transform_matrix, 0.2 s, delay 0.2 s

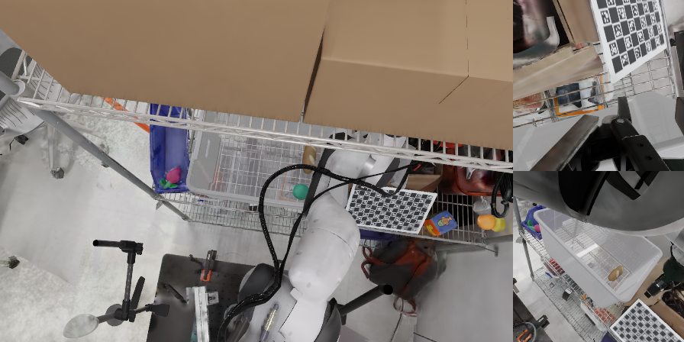R 665 -330 261, -11 -8 -99, -97 21 9, 41. Camera 324 -40 1328, 28 5 -96, 17 -99 0
matrix: -0.203 -0.973 -0.112 0.665 -0.974 0.213 -0.084 -0.330 0.105 0.092 -0.990 0.261; gripper: 0.041

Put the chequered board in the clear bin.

matrix: -0.047 -0.995 -0.091 0.672 -0.997 0.053 -0.061 -0.344 0.065 0.088 -0.994 0.229; gripper: 0.042
